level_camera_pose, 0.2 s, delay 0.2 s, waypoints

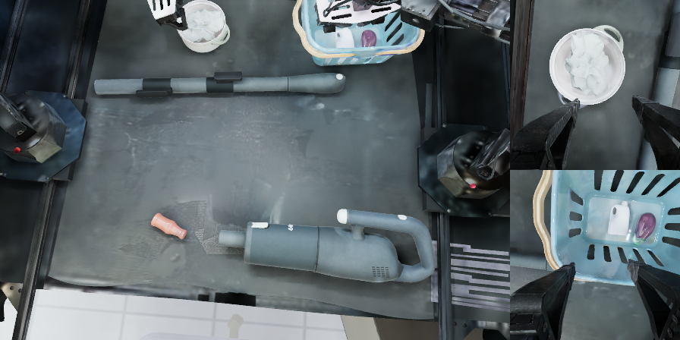R 182 734 492, -6 95 29, 98 1 18, 57. L -152 780 548, 32 95 3, 16 -2 -99, 56. Camera 906, 1 97 25, 100 -1 0
R545684373494595529598501518057 L462695387532595503516498401056

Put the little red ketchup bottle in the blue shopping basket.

R523684348483593531591503541057 L453689380517599500508499400057
